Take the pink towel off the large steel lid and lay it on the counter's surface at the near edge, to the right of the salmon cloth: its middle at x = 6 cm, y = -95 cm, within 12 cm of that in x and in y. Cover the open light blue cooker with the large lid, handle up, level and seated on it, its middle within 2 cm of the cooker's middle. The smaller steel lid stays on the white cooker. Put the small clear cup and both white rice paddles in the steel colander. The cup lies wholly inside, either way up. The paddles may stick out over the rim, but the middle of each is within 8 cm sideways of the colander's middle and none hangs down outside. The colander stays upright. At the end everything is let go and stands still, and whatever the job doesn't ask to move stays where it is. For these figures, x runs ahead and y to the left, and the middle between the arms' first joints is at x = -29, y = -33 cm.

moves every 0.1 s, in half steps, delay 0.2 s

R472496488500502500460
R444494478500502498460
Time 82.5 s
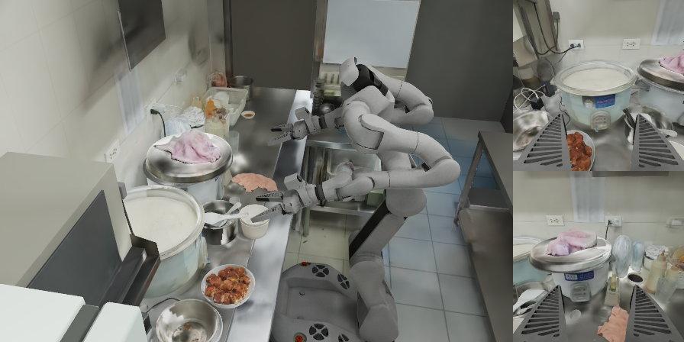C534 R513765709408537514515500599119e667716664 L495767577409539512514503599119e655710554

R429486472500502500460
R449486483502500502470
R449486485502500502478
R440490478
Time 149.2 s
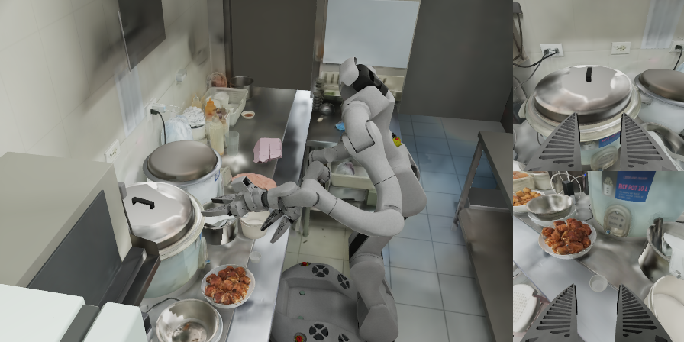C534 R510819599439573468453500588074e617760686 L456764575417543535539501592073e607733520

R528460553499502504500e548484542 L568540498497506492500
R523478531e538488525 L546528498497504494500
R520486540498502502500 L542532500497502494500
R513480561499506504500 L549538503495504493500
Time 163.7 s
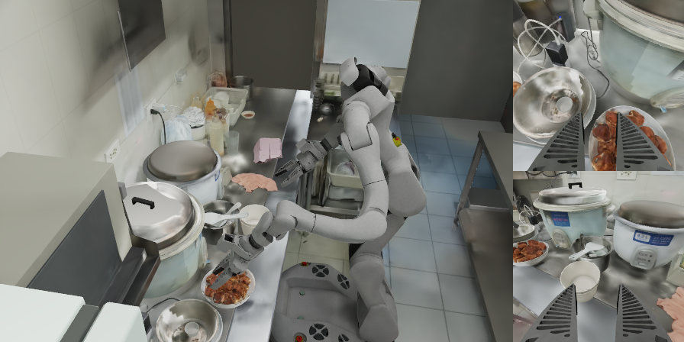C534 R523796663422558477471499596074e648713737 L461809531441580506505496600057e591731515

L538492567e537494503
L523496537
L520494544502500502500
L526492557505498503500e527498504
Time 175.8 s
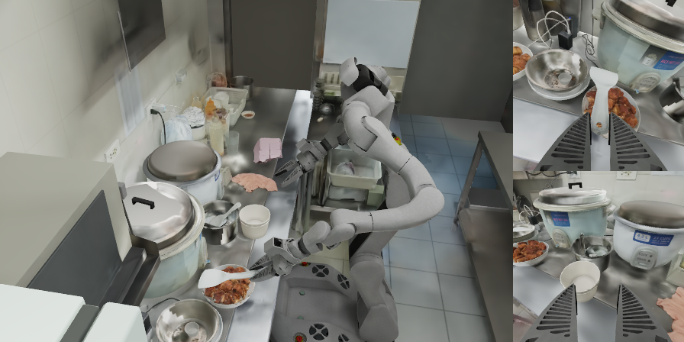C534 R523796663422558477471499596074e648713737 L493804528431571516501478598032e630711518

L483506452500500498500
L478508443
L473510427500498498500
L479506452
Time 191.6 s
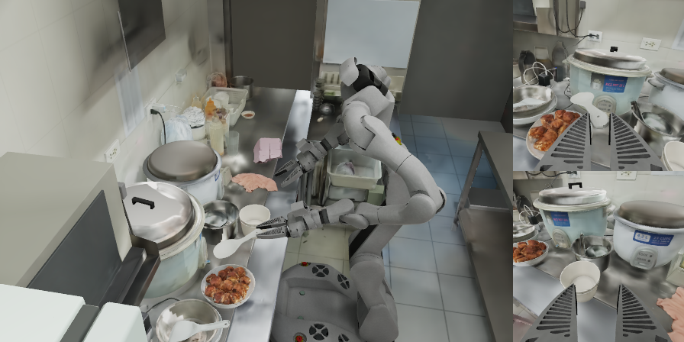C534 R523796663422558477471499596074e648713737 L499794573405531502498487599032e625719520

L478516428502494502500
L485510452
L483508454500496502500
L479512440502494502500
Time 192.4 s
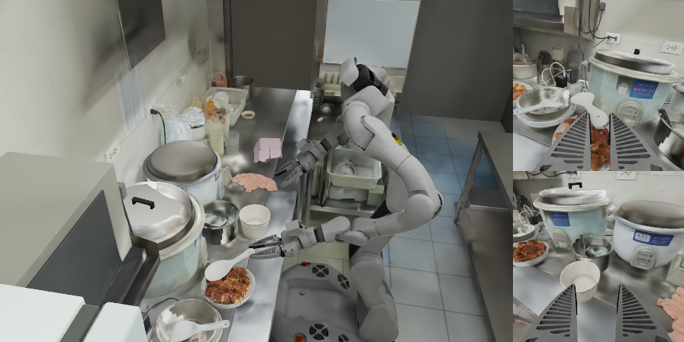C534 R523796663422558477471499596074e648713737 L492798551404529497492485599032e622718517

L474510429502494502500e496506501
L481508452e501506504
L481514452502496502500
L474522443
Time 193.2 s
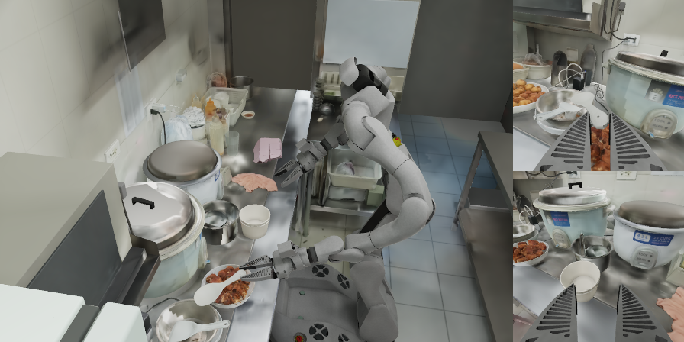C534 R523796663422558477471499596074e648713737 L483804529404527492487483598032e618721516

L443530454
L459520469
L456524478
L449538479
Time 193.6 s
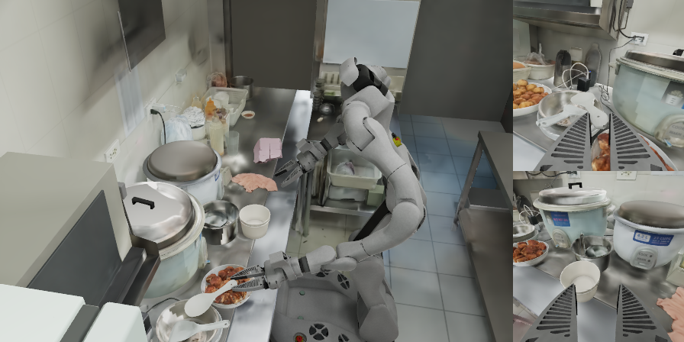C534 R523796663422558477471499596074e648713737 L474808522404526491486483597032e612727517

L438540474e454548519
L446542477e459548524
L461546481
L474548490
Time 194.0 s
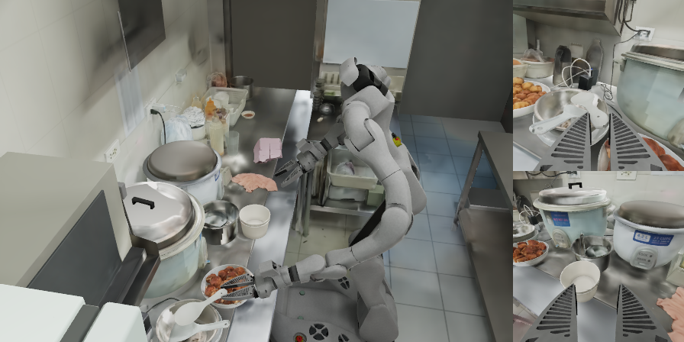C534 R523796663422558477471499596074e648713737 L465816517404526491486483598032e605733519

L479540491
L485520494500498502516
L492502497500498502516
L525488505500500502512
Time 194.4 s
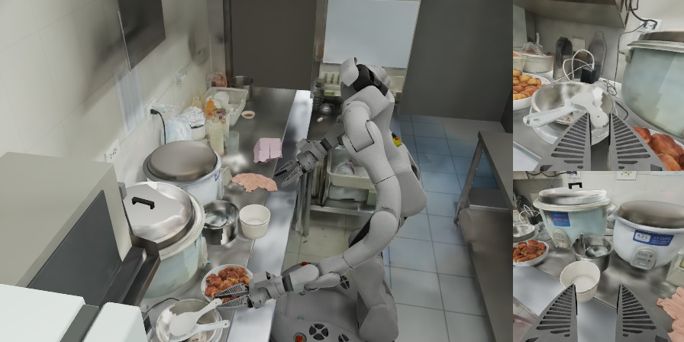C534 R523796663422558477471499596074e648713737 L462824516404527491486483597034e600739523

L556480508
L555486506
L562476513
L575458520
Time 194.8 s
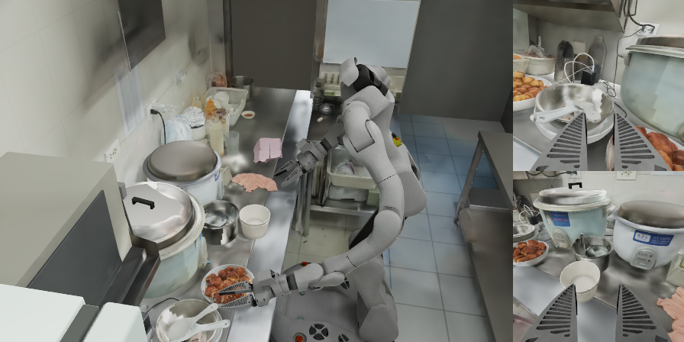C534 R523796663422558477471499596074e648713737 L468821517404526491486482597047e605736522

L589452526
L591452528
L591452528
L592452525
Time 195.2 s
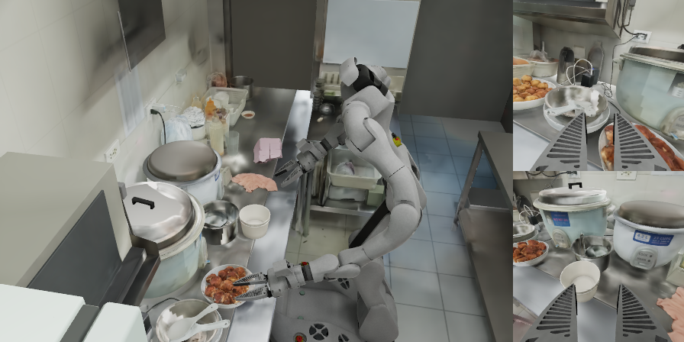C534 R523796663422558477471499596074e648713737 L483811521404525491486483597047e617727520

L559474514e549462507
L525494503e525486509
L504502499
hold
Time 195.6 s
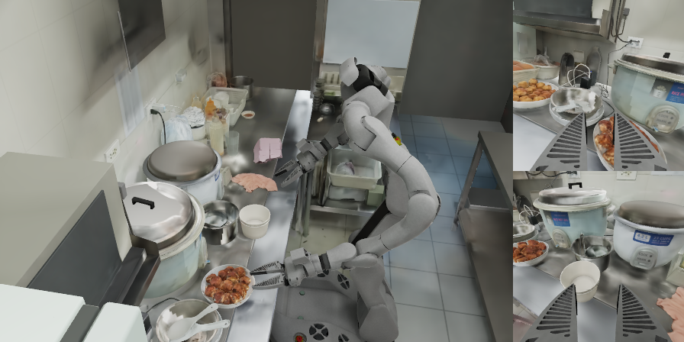C534 R523796663422558477471499596074e648713737 L494805524404525491486483597047e625719520

hold
hold
hold
hold
hold
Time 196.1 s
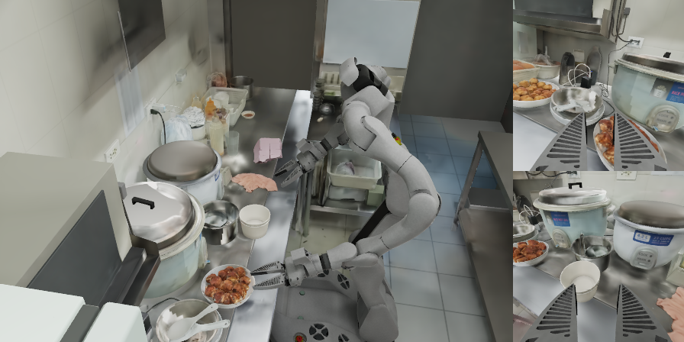C534 R523796663422558477471499596074e648713737 L494805524404526491486482597047e626719520

hold
hold
hold
hold
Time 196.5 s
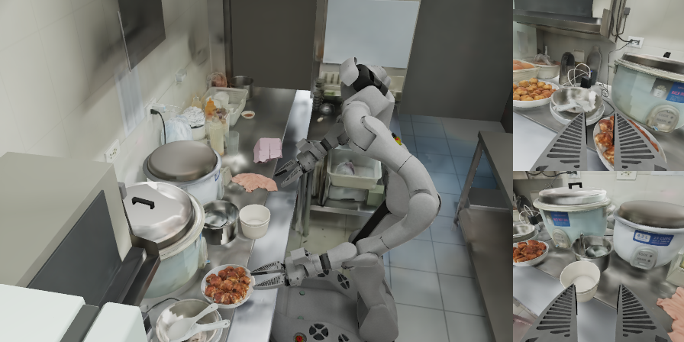C534 R523796663422558477471499596074e648713737 L494805524404526491486482597047e626719520

hold
hold
hold
hold
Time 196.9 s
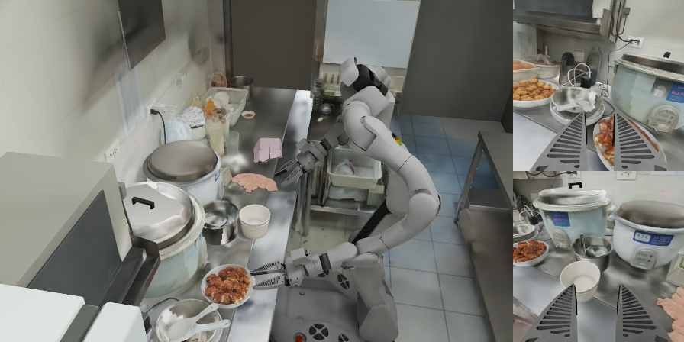C534 R523796663422558477471499596074e648713737 L494805524404526491486482597047e626719520

hold
hold
hold
hold
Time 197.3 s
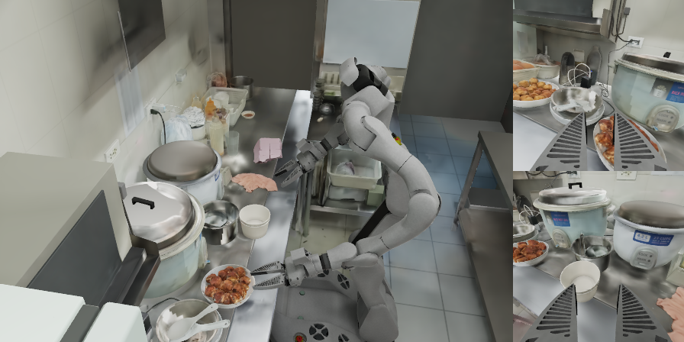C534 R523796663422558477471499596074e648713737 L494805524404526491486482597047e626719520

done
